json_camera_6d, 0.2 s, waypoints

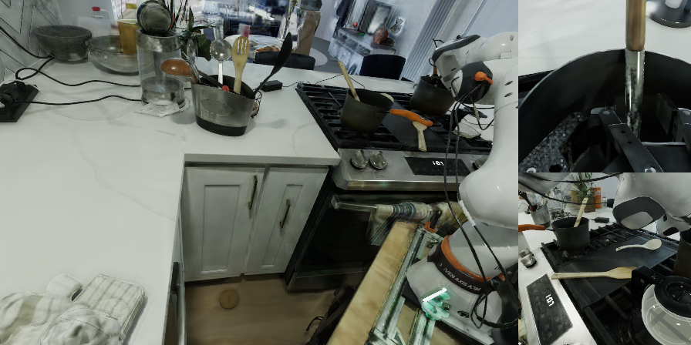R 859 -425 1213, 8 -6 99, 98 16 -7, 40. Camera 449, 15 -76 -63
{"arm": {"position": [0.859, -0.425, 1.213], "rotation": [0.159, -0.985, -0.070, 0.984, 0.164, -0.072], "gripper": 0.040}}

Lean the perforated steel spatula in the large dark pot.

{"arm": {"position": [0.857, -0.433, 1.173], "rotation": [0.162, -0.985, -0.066, 0.983, 0.167, -0.072], "gripper": 0.045}}
